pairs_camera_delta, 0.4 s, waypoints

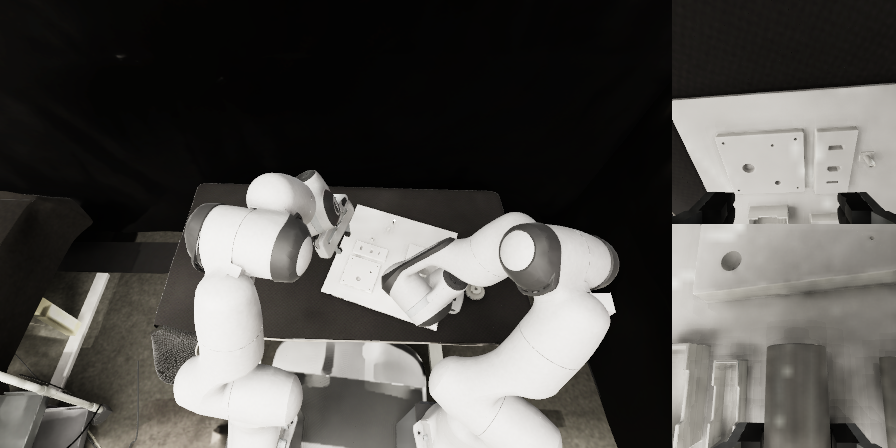R 268 239 1204, -11 37 92, 92 39 -4, 32. L 23 57 1219, 39 66 64, 41 -75 52, 57. Camera 1152, 1 -57 -82

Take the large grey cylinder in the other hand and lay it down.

R: position x=-2 y=-20 z=-25 rotation rx=+0.4 ry=-0.9 rz=-1.5 grip=-32 | L: position x=+0 y=+0 z=+0 rotation rx=-0.1 ry=+0.0 rz=+0.1 grip=-1
